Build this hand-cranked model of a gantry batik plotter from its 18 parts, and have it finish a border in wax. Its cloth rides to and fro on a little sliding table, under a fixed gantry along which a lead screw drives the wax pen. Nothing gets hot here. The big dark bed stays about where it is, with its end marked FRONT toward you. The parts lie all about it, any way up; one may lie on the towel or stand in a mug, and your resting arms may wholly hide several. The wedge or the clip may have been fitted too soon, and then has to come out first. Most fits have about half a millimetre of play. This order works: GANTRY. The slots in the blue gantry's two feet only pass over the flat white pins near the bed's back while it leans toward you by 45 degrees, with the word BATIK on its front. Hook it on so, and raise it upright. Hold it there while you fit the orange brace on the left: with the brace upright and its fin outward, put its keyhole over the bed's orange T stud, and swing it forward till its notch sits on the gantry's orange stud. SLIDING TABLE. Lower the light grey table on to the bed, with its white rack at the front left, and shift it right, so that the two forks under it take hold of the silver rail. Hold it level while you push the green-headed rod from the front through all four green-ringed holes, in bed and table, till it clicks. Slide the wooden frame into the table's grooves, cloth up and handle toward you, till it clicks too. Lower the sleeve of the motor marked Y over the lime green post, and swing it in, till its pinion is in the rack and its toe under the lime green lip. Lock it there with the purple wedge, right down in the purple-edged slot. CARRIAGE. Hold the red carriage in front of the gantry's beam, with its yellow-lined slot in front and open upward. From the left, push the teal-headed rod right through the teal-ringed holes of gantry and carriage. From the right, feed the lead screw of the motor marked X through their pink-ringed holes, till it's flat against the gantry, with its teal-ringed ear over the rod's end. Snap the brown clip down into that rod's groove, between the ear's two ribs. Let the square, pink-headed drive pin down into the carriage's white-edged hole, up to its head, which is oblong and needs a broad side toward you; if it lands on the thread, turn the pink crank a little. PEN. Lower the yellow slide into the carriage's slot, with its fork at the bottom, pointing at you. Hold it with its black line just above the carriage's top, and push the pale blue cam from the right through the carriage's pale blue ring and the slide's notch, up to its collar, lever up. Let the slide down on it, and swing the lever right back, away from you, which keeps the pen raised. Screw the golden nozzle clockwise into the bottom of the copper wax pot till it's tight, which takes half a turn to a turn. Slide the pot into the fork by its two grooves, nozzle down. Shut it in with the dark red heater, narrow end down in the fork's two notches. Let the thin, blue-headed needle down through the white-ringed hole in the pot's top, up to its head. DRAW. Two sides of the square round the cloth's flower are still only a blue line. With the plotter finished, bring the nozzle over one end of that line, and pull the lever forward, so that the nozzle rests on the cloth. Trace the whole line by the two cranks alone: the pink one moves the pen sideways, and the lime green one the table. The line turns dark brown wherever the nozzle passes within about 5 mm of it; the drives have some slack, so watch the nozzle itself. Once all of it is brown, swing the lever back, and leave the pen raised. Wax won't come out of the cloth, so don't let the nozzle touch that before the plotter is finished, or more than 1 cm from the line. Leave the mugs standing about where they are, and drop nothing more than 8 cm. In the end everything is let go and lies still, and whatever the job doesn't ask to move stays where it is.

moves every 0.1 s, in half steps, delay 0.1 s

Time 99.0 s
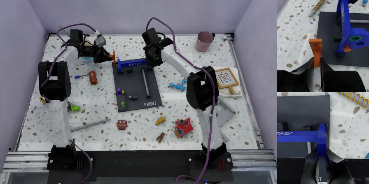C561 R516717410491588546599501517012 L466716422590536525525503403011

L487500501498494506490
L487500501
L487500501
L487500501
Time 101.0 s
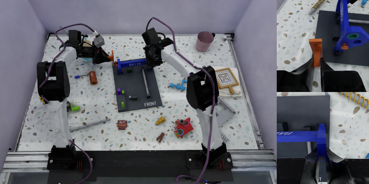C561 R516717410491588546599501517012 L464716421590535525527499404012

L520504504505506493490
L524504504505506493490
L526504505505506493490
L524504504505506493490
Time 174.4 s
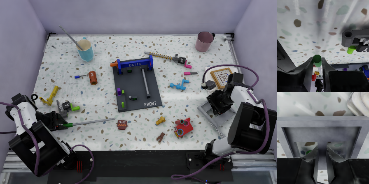C561 R594733351487597519581499558016 L418722329522597505487498599018

L539462535501526503490
L539464535500528504490
L538466534498530504490
L546462540500542504490
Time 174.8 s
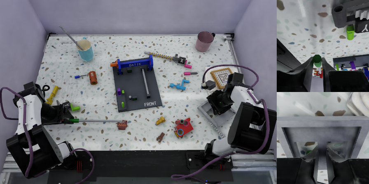C561 R594733351487597519581499558016 L428716335521598501510496599017

L546462544501546507490
L541466542501544507490
L538470538501546507490
L535472535501548507490
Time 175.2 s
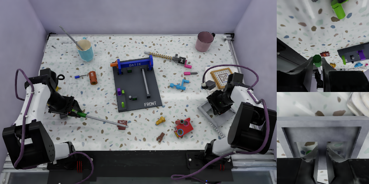C561 R594733351487597519581499558016 L436711341520598498531496595018

L531474533503550508490
L530476531503554508490
L528478530503556508490
L527482529503558508490
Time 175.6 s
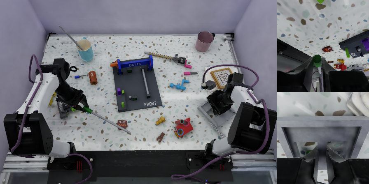C561 R594733351487597519581499558016 L443708345517598494554496584018

L525484528505558509490
L525484528506558507490
L523486527506558507490
L523486527506560507490
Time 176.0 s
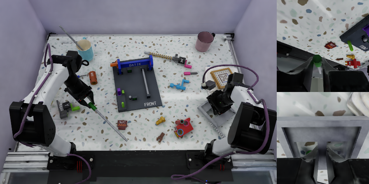C561 R594733351487597519581499558016 L449705349514599491575495566018

L522488525506560507490
L522490525504560506490
L520490524504560506490
L520492524503562508490
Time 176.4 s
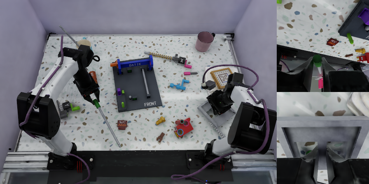C561 R594733351487597519581499558016 L455704352510599490590495543018

L520492524506562507490
L520492524506562507490
L520492524506562507490
L520494524504562506490
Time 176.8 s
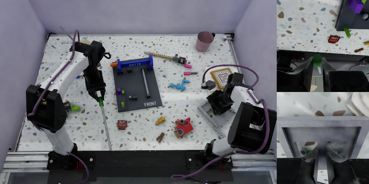C561 R594733351487597519581499558016 L460702354506599489599496516018

L521496522504562506490
L521498522504562506490
L522498520504562506490
L524498521504562506490
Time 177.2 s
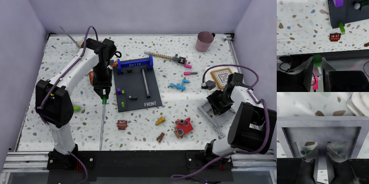C561 R594733351487597519581499558016 L466702356502599489599497488018

L524498521506562507490
L522498520506562507490
L522498520506560507490
L512500518504546506490
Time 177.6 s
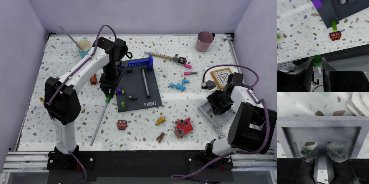C561 R594733351487597519581499558016 L471701357498600490592498461018

L509504519504542506490
L505506518503536508490
L509506519504536506490
L511506520504534506490
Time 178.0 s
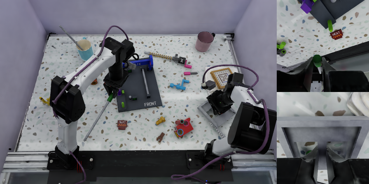C561 R594733351487597519581499558016 L474702357496600491584499446018

L505510518502526505490
L500514520502518505490
L496516518503512503490
L496512518505508504490
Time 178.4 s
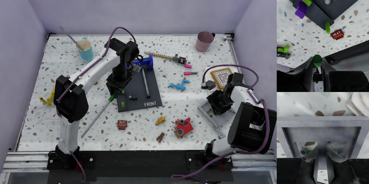C561 R594733351487597519581499558016 L475703358494599491579499439018

L496510518505506504490
L497510516505506504490
L497510516506506502490
L497510516504506502490
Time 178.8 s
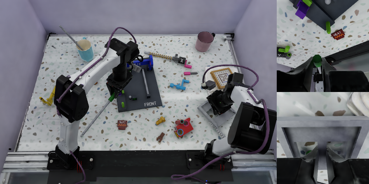C561 R594733351487597519581499558016 L475703358494599491579500439018

L497510516504506502490
L498510514503504503490
L498508510
L499504508
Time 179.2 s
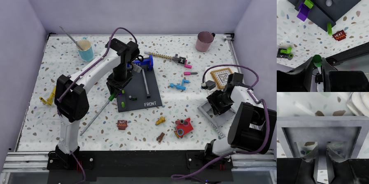C561 R594733351487597519581499558016 L474705359492599492578501437018

L500498504
L501496503
L502496501
L502496501
L502496501
L502496501
hold
L513498501500516500490
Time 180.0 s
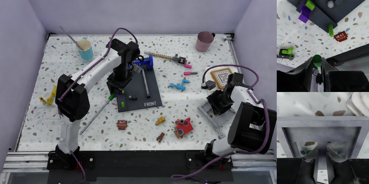C561 R594733351487597519581499558016 L474705360492599493578502437018

L522498499499534502490
L534500497499550502490
L536502492498558506490
L533504488497560507490
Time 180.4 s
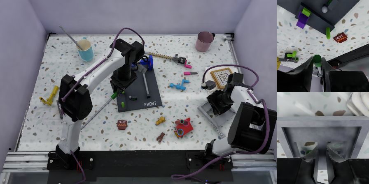C561 R594733351487597519581499558016 L480704360492600496565502424018

L530502491497560507490
L529504489499560508490
L529502489499562508490
L535504489501562507490
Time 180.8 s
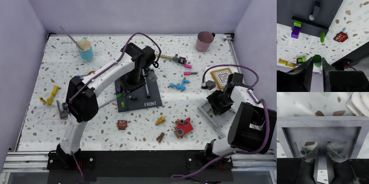C561 R594733351487597519581499558016 L486705359489599499541504409017

L540506493502562505490
L536516487499562506490
L531524483499560508490
R497500492497500503490 L533522479499560508490
